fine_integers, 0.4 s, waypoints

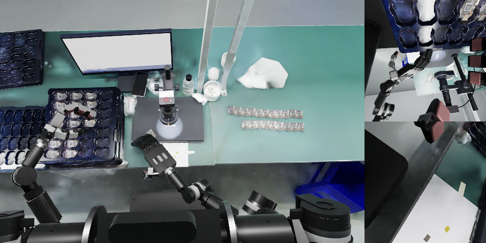R 334 114 47, -6 96 -28, 82 -11 -56, 117, tips -36 85 167, 68 209 226, 67 236 200, 64 256 169. L 459 359 331, 25 -88 40, -61 18 77, 86, tips -26 -96 161, 0 -184 190, -5 -210 167, -5 -228 136. Camera 60 -48 1466, 34 -2 -94, -4 -100 1
33432,11379,4722,-16638,-9134,-6102,11700,-3630,8468,16720,6788,20914,22573,6725,23613,20026,6377,25582,16868,45933,35856,33085,11735,-1696,7424,8632,-2583,-9563,16126,-17,-18427,18983,-470,-20983,16651,-467,-22781,13643

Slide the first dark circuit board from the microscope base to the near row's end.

33552,11274,3933,-16502,-9174,-6076,11700,-3612,8460,16750,6730,20900,22563,6721,23605,20018,6443,25554,16839,45929,35848,33079,11733,-1706,7428,8589,-2526,-9595,16093,-27,-18417,18975,-469,-20982,16650,-471,-22775,13640
